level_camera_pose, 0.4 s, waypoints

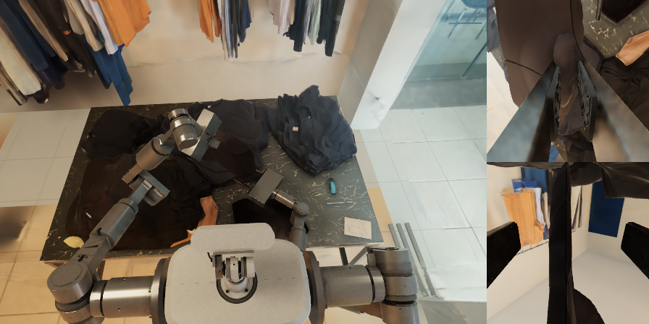R -28 1179 738, -82 0 57, -57 1 -82, 82. L -130 920 705, 22 91 35, -48 41 -78, 11. Camera 1387, -2 83 56, 100 2 0
R493795434418500557443501418082 L467730426522591535452541422011

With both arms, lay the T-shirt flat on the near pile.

R494796435418501558442501418076 L467730426522591535452541422000
